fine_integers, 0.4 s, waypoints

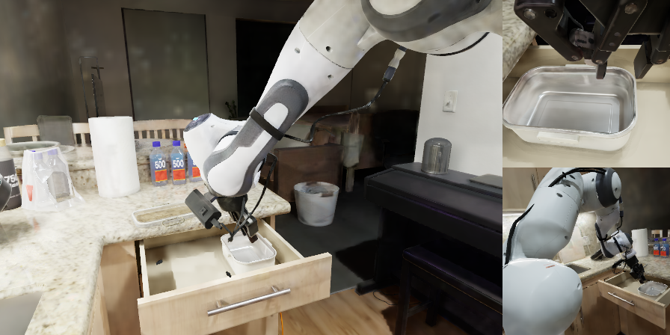R 663 107 -7, 13 -41 -90, -99 -8 -10, 35. Camera 1 427 358, 87 -43 -24, -45 -89 -1
66277,10727,-680,20824,-19747,5635,3498

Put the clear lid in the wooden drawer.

71705,12647,7874,26066,-12999,6444,3506
